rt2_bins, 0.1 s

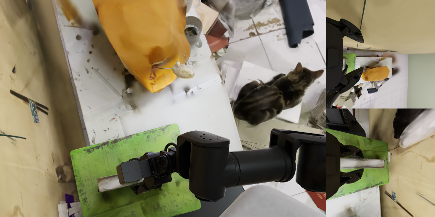R 290 101 72, 12 52 -84, 98 -22 1, 40. L 485 228 660, 57 -9 -82, -16 -99 0, 92. Camera 212 38 1029, 23 -11 -97, -45 -89 0

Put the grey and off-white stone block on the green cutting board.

0 128 128 127 128 128 128 255 128 128 128 128 128 128 0
